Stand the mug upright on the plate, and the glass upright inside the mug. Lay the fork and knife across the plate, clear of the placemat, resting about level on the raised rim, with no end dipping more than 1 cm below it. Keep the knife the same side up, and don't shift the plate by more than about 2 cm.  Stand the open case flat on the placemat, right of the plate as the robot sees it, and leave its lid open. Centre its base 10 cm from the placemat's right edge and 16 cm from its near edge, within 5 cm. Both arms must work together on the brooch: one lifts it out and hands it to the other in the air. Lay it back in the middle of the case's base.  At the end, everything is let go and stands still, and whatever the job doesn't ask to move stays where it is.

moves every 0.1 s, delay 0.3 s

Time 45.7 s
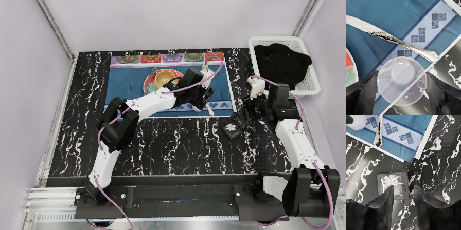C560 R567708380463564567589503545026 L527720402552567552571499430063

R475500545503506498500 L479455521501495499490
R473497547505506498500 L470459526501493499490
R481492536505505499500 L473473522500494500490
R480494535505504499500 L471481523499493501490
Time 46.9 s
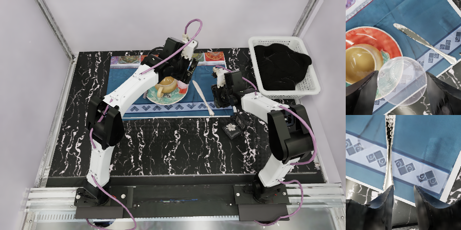C560 R545726403472574561592502540026 L509694416544566560581499442063

R486496520502503499500 L474522527495493503490
R485494521502502499500 L475523527495493503490
R485496518 L476521527495493503490
R488497512 L480518523496494502490
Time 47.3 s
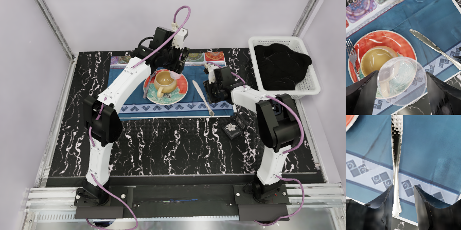C560 R539729410473575560592502539026 L501687424540565565585499448063

R492497509 L484518520497495502490
R494495507 L487521516497496502490
R494494507501501499500 L488522516496496502490
R494493507 L489522517497496502490
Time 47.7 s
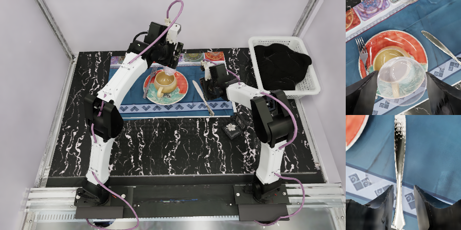C560 R536730415474575561592502538026 L494687429536566566588499453063

R493494507 L488522518497496502490
R494494506 L489522516497496502490
R493495507500501499500 L491521514497497501490
R492495508 L494521513497498501490
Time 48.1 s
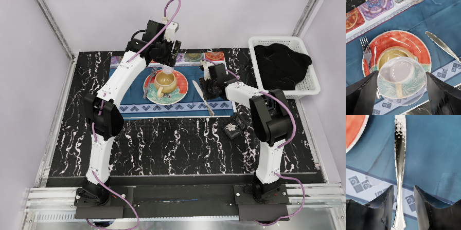C560 R535730415474575560593502538026 L492687431535566566589499454063

R492495508 L495521511497498501490
R494495506 L496521511497498501490
R495494504 L495520510498498501490
R496493504 L496519509498498501490
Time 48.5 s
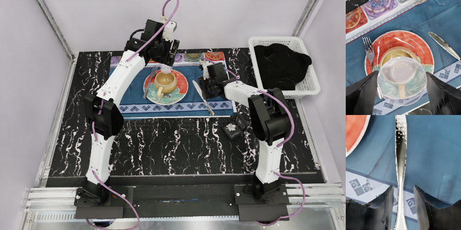C560 R534731416474576560593502537026 L491688432534567567590499455063

R496493505 L497513507
R496493504 L500506504
R496494504 L502502502
R498497502 L502499501
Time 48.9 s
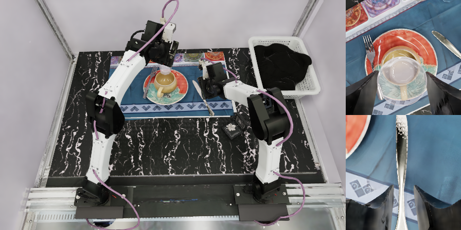C560 R534731417475576560593502537026 L490692434532569565590499457063

hold
hold
L500501498
hold
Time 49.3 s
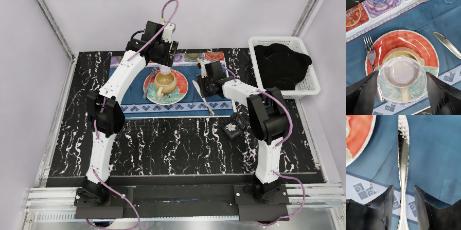C560 R532729418475575561593501537026 L490693435532568566590499457063

L500498498
L500498498
L500498499
L501497499
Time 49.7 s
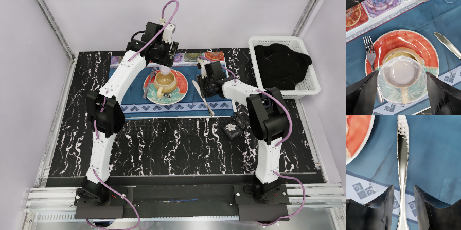C560 R533730418476576561593501537026 L490694435532568566590499457063

L501496499
L501496499
L501496499
L501496499
L501496499
L501496499
L500496499
L500497500
L500497500
R500507500 L499507499
R500515499500501500500 L499517499
R500524499500502500500 L498530499
R501531497 L499533500
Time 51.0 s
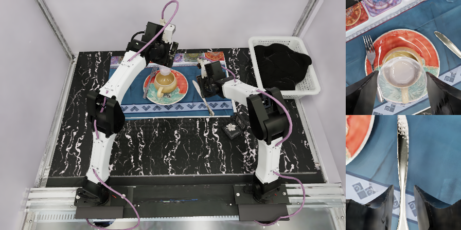C560 R533730418476576561593501537026 L489694435532569566590499457063

R502534494499503499500 L501529504503500498490
R502531493 L503521506505500498490
R501521494 L503508508507500497490
R500513495 L503506507507501497490
